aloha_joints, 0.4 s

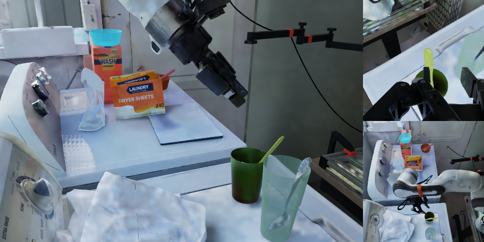R joints -13 30 -3 -73 17 60 21, 510 -55 236, -59 41 -70, 57 82 -1, 42. Camera 817 486 445, -30 -87 -39, -94 33 0
[-0.228, 0.517, -0.047, -1.266, 0.299, 1.040, 0.363, 0.49]

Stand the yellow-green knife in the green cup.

[-0.228, 0.515, -0.046, -1.271, 0.307, 1.042, 0.367, 0.49]
